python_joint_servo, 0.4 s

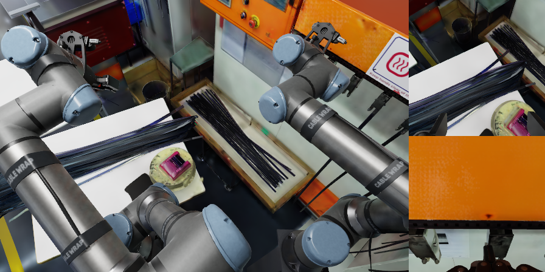R joints -53 -77 -107 -80 36 83, 541 -341 512, 54 -61 -58, -75 -66 0, 0. L joints -44 -53 -110 -86 69 42, 375 370 534, 49 0 -87, 0 -100 0, 88. Camera -141 32 1084, 54 2 -84, 4 -100 -1
right.servo_j([-0.921, -1.348, -1.873, -1.393, 0.622, 1.441])
right.gripper.move(0.000)
left.servo_j([-0.770, -0.926, -1.913, -1.501, 1.210, 0.726])
left.gripper.move(0.088)

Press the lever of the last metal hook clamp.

right.servo_j([-0.909, -1.429, -1.799, -1.399, 0.620, 1.460])
